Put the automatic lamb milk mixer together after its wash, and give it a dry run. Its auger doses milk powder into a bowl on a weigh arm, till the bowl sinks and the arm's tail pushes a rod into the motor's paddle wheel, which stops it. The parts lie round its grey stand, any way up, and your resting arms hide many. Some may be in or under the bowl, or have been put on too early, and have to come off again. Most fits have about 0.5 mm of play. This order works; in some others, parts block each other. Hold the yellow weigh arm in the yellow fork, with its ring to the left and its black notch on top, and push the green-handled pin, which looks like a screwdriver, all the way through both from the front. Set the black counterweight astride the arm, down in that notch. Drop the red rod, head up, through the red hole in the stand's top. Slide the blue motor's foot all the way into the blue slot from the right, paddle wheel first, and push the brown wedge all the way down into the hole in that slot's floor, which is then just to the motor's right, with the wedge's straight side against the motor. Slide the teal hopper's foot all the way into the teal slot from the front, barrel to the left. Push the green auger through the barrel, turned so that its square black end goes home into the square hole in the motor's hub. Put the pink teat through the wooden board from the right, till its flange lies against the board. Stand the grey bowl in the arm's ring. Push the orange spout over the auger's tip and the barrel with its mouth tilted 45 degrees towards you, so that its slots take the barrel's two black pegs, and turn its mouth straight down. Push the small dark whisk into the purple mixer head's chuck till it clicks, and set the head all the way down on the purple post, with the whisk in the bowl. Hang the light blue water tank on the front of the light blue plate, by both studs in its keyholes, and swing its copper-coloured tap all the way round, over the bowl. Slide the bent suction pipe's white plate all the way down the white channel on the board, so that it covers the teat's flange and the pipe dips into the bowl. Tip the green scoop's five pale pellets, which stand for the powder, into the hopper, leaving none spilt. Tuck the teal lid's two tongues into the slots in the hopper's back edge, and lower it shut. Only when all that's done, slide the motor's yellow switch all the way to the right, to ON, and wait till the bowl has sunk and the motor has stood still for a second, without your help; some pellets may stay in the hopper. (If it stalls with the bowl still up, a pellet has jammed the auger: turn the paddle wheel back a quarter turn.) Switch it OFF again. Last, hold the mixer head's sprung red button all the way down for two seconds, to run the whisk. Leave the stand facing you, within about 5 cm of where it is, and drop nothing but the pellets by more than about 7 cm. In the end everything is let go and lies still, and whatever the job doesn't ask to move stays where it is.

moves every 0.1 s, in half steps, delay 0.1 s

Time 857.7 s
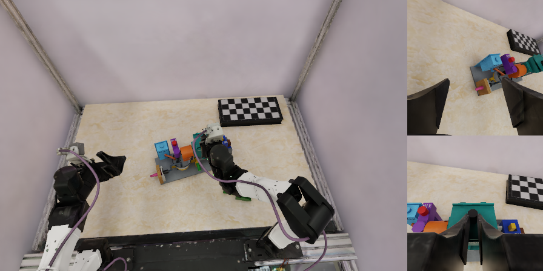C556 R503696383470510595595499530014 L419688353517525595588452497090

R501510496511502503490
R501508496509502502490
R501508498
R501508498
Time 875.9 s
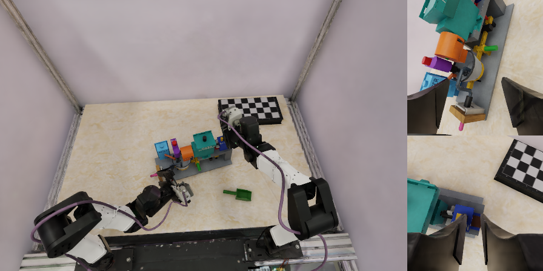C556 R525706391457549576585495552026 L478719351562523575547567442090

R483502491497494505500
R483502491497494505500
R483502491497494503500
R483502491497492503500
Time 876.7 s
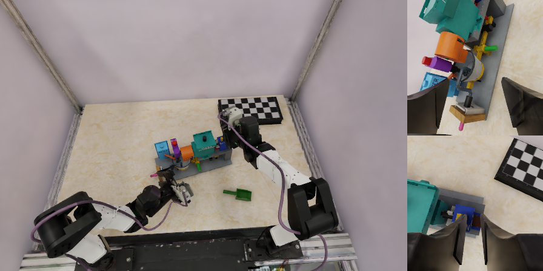C556 R525706391457549576586496551025 L478719351562523575547567442090

R483502491497492503500
R483502491497492503500
R483502491497492503500
R483502491497492503500
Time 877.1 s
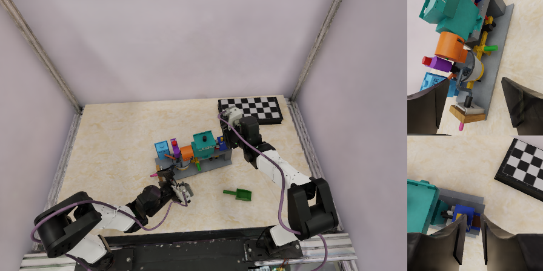C556 R525706391457549576586496551025 L478719351562523575547567442090

R483502491497492503500
R483502491497492503500
R483502491497492503500
R483502491497492503500
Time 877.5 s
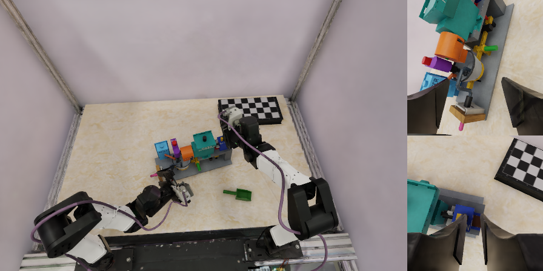C556 R525706391457549576586496551025 L478719351562523575547567442090

R483502491497492503500
R483502491497492503500
R483502491497492503500
R483502491497492503500
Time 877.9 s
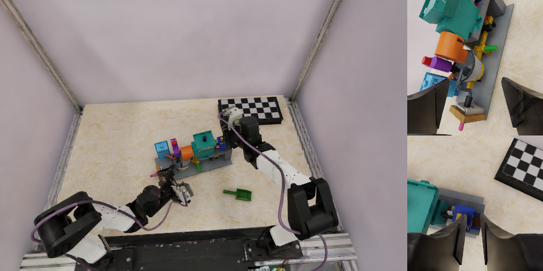C556 R525706391457549576586496551025 L478719351562523575547567442090

R483502491497492503500
R483502491497492503500
R483502491497492503500
R483502491497492503500
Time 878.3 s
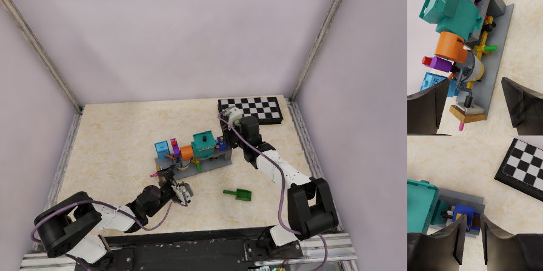C556 R525706391457549576586496551025 L478719351562523575547567442090

R483502491497492503500
R483502491499492502500
R483502491497492503500
R483502491497492503500
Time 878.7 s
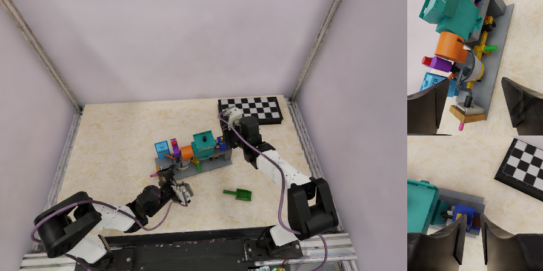C556 R525706391457549576586496551025 L478719351562523575547567442090

R483502491497492503500
R483502491497492503500
R483502491499492502500
R483502491497492503500
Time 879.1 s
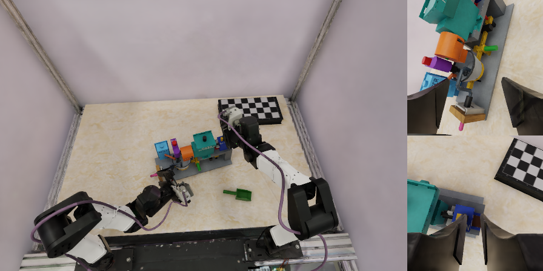C556 R525706391457549576586496551025 L478719351562523575547567442090

R483502491497492503500
R483502491497492503500
R483502491497492503500
R483502491497492503500
R483502491497492503500
R483502491499492502500
R483502491497492503500
R483502491499492502500
R483502491497492503500
R483502491497492503500
R483502491497492503500
R483502491497492503500
R483502491497492503500
R492496494499492502500
R501492496499494502500
R504486499499492502500
R508480500499492502500
R503472497499492502500
R499464496499492502500
R495458497501494502500
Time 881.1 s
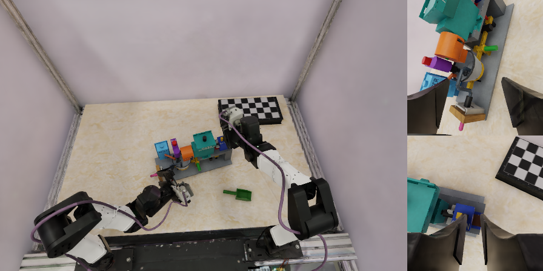C556 R526706390456550574585497552025 L478719351562523575547567442090

R489454497502494501500
R482456497505494503500
R478458496506494505500
R476458497507494504500
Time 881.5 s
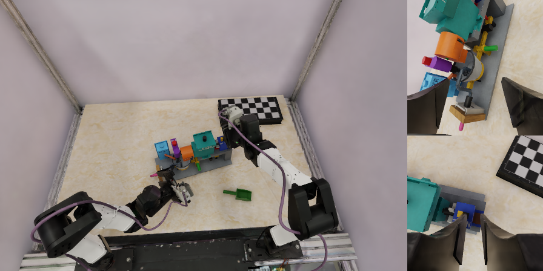C556 R526706390457553573585498552025 L478719351562523575547567442090

R471462494508494506500
R467464493506494507500
R465466494506492507500
R465466494507490508500
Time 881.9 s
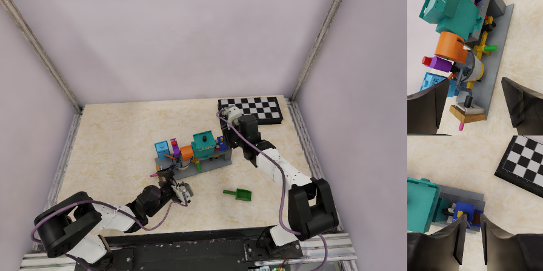C556 R526706390459553574586496550025 L478719351562523575547567442090

R467466493505488509500
R466466491505488511500
R466466491505488511500
R464466492505488511500
R464466492505488511500
R466466491505486511500
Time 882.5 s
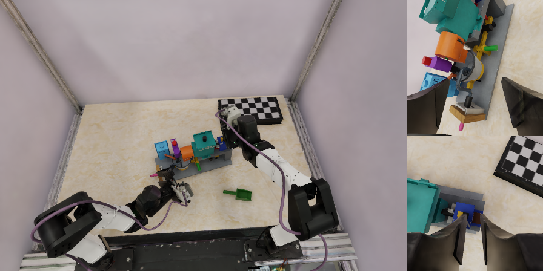C556 R526706390460553575587495549025 L478719351562523575547567442090

R466466491505486511500
R479462498505486511500
R492460502505488511500
R502458506505488511500
R513454509505486511500
R513446509507488508500
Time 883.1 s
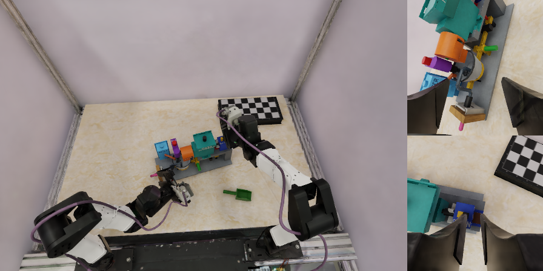C556 R526706390458553574586497551025 L478719351562523575547567442090

R511438509507492504500
R512432511511496501500
R512426511511498501500
R514434511513498500500
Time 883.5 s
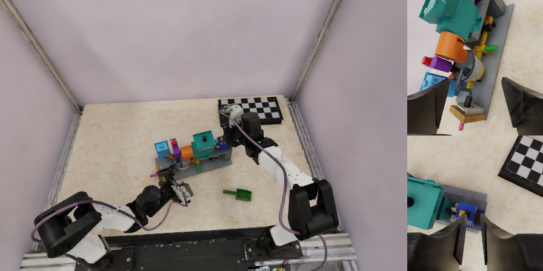C556 R525703389454553571584501554025 L478719351562523575547567442090

R520442513512502499500
R515452510513504496500
R507456508513504496500
R500456508513506496500
